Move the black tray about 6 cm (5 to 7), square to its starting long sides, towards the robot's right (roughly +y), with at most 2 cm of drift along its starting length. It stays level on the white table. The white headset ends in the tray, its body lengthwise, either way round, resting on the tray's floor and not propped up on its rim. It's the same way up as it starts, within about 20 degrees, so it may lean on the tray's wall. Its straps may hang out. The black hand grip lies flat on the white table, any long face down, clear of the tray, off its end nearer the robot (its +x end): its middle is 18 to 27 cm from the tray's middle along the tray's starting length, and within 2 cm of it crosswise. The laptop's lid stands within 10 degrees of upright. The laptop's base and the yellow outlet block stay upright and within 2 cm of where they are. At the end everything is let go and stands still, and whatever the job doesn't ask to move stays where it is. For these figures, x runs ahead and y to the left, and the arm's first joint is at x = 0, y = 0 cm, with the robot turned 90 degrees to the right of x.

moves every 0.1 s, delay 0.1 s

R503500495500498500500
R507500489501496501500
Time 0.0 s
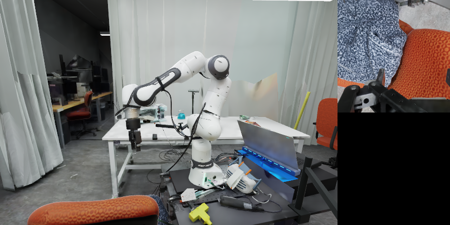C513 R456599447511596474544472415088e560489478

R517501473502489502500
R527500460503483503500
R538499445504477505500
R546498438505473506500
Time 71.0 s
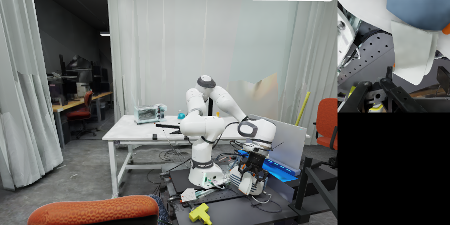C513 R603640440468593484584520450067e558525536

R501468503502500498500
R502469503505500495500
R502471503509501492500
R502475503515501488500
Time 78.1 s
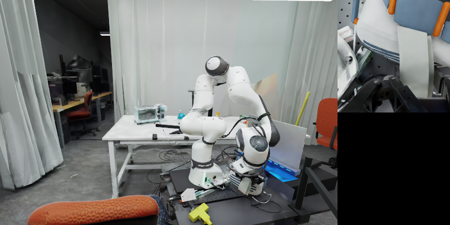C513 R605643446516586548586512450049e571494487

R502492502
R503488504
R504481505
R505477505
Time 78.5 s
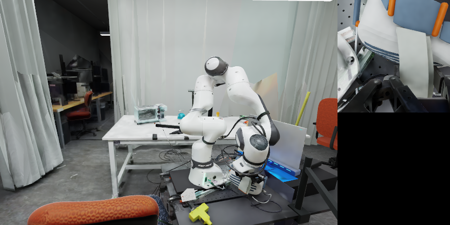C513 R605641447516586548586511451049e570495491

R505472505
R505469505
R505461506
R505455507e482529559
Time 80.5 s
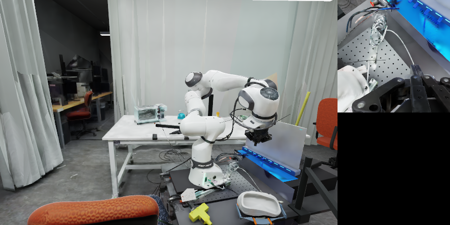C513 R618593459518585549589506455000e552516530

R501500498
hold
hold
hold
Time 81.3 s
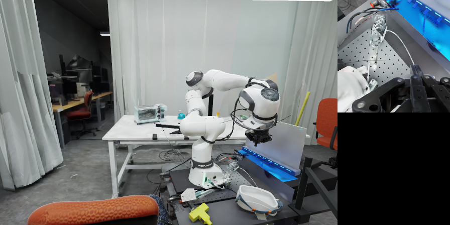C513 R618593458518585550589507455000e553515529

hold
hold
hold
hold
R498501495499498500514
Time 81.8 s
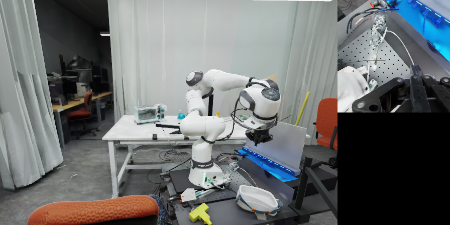C513 R618593458518585550589508455000e553515529

R498500490498496500505
R496500474496491500516
R493501460494486500509
R490501444492480500531
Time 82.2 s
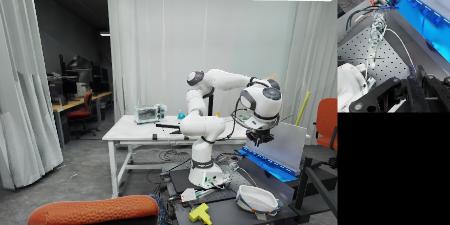C513 R618593455517586549591506458013e555514527

R489501434491476500522
R490501429491474500539
R491501427491473500532
R493501431492473500539
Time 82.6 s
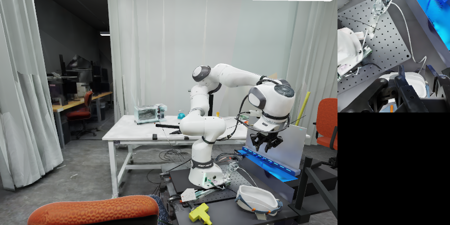C513 R615593437508590542597501477040e563505516

R494500435492474501531
R495500445493477501532
R496500453494481501523
R496500466495485501517
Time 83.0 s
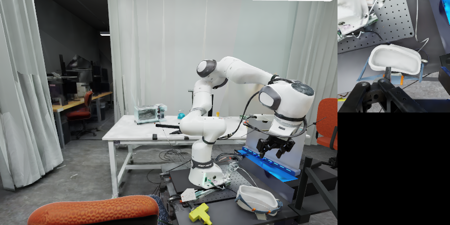C513 R614593418500593536600499502080e566497500

R496501475495489501508
R496501484496492502500
R496501489496494502500
R496501492496496503500
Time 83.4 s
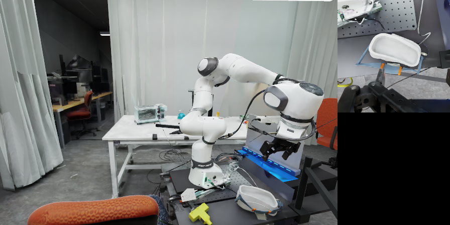C513 R614593413499594535600498509088e566494494

R495501493496497503500
R495501493496497503500
R494501493496497503500
R496501495497498502500
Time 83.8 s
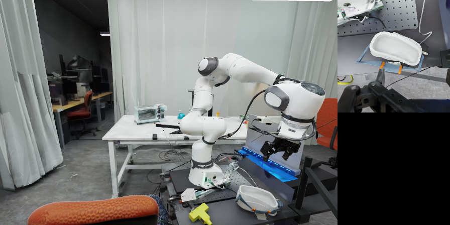C513 R614593412497594534599499510088e566494493

R498500497
hold
hold
hold
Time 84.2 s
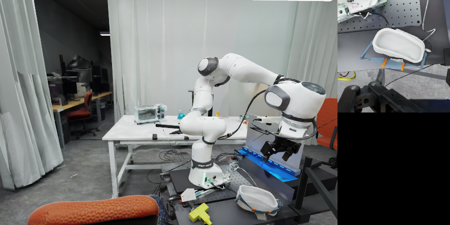C513 R613593411496595532599501511088e566494493

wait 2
R500499500499503500500
R499497498499507500500
R498493494497517499494
R498489489495527499494
R498485485493537498490
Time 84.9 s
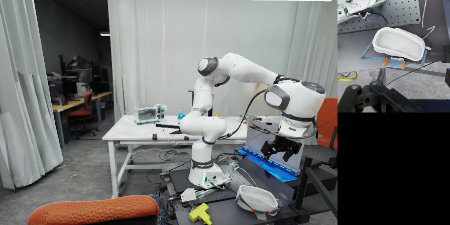C513 R613592409498595530600502502082e567495494

R498483484492544498494
R496483483491548498489
R495483483490550498494
R495484483490551498490
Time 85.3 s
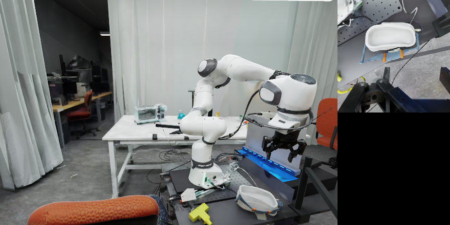C513 R613586403510597522592500460069e569498500

R494484483489551497494
R494484483489551497488
R493483482489551497493
R493483482489551497488e524539539
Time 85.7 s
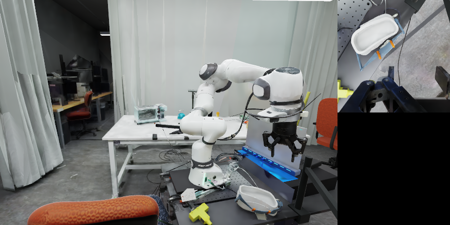C513 R612581398517598508567495426060e573504509

R493483481489551498494e527541535
R493484481490550497490
R493485480490550497494
R493487480490548497490
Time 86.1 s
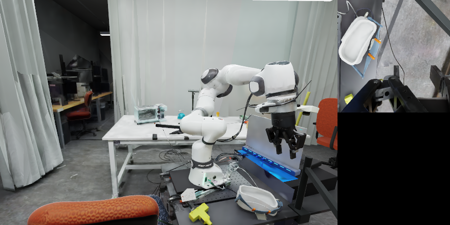C513 R611575392516598488518485403045e580514518

R493488480490546498495
R495490483491540498494
R496490485492534498500
R499492488494525497500
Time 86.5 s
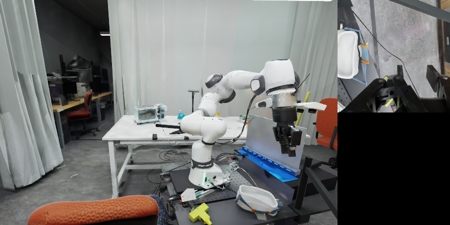C513 R609572387509597476483478404038e586522521

R500493490495518497500
R501496493497512496500
R502498496498508496500
R503500497499505496500
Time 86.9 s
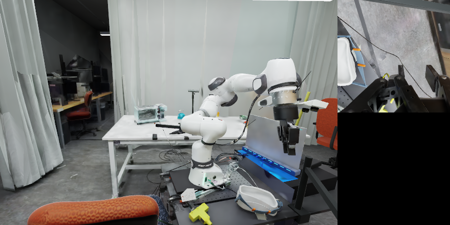C513 R608570385505596471468474409037e590526522

R504500498500504496500
R504501498500503496500
R504501498500503496500
R503501498500502497500
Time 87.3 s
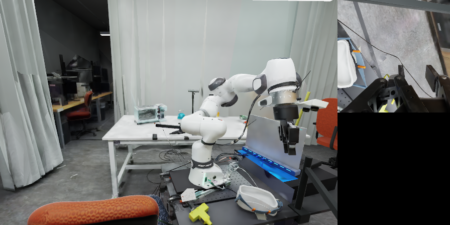C513 R609570385506595470466474410037e591527522

hold
hold
R500500502
R500500502
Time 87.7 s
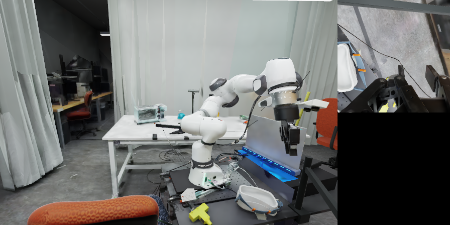C513 R609570384507595470464474410037e592528522

hold
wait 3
R499503501502500500500
R498507502504499499500
R495516504510498498500
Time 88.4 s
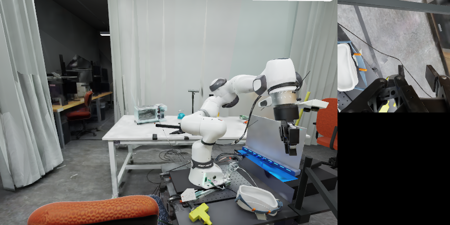C513 R609570385507595471464475410037e593528522

R492525506515497497500
R489537507522495495500
R487545507527493494500
R487549508530492493500
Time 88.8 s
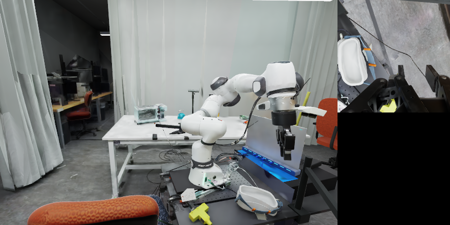C513 R607577388508598484464488408037e593524517

R487550509532492492500
R488549510532491492500
R488547510533490492500
R490545510533490492500
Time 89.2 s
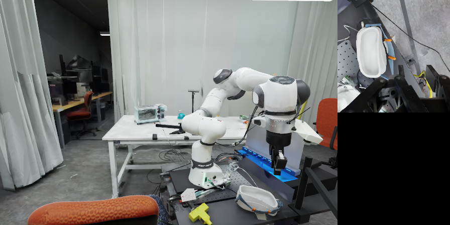C513 R601592391514598512467516407037e593511501

R491544510533490492500
R493543509531490491500e422444389
R495542509528491490500e394450382
R501542505523492490500
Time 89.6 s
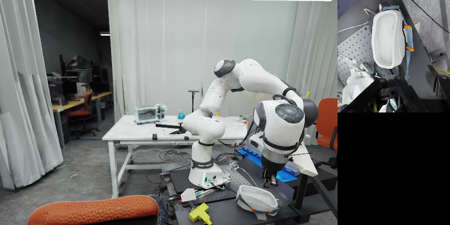C513 R595607395514590542473544414037e585499477

R509545505521494488500
R521547506518496485494
R531550508516498482494e356519386
R535552510514499481493e381529397
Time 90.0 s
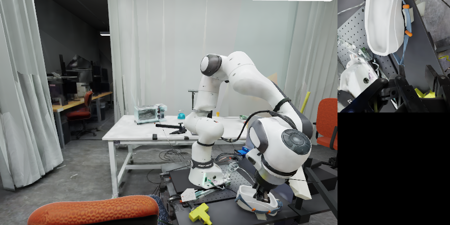C513 R587617393507585552474552419033e562491454

R537556516514499482500
R532552517512499487500
R522544511508499493500
R514531505504498497500
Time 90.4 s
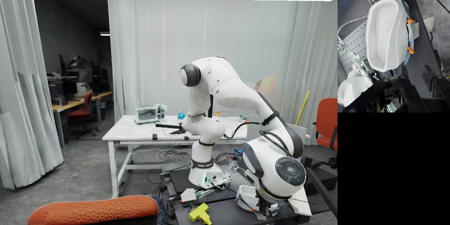C513 R593630396520577560481563425028e538496434

R510522501501497499500
R507514498499497500500
R505510498498497501500
R503509498498497501500
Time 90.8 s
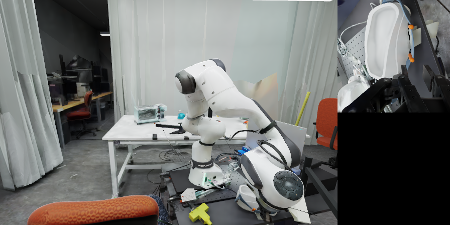C513 R595635397523574563482567428028e532501426

R502509498498497502500
R502509499498497502500e504503493
R502509499498497502500
R503507500499497501500
R502505500
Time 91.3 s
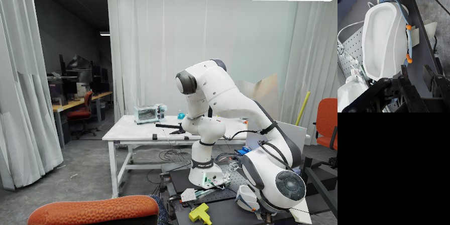C513 R596636397521576562483565426028e533501426

R501502499
hold
hold
hold
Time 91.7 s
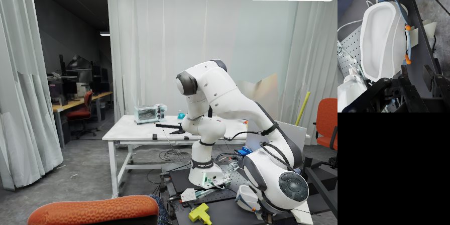C513 R596637397519576562483565426028e533502425

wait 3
R502502503
R504505504500499499500
R509513509500498498500
R515520514499497497500
R517526519499497496494
